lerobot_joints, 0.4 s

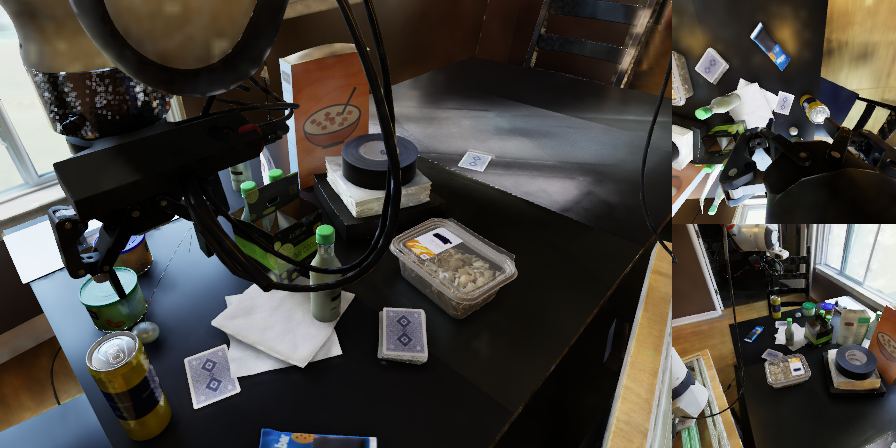R joints 6 27 29 -107 -18 130 58, 541 342 234, 1 0 -100, 22 98 0, 88. Camera 201 498 531, 49 -64 -59, -80 -59 -2
{"j1.pos": 6.2, "j2.pos": 26.9, "j3.pos": 28.8, "j4.pos": -106.6, "j5.pos": -17.7, "j6.pos": 130.4, "j7.pos": 57.6, "grip.pos": 100}

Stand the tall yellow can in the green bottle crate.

{"j1.pos": 11.9, "j2.pos": 38.1, "j3.pos": 26.4, "j4.pos": -92.8, "j5.pos": -20.4, "j6.pos": 126.8, "j7.pos": 59.9, "grip.pos": 100}
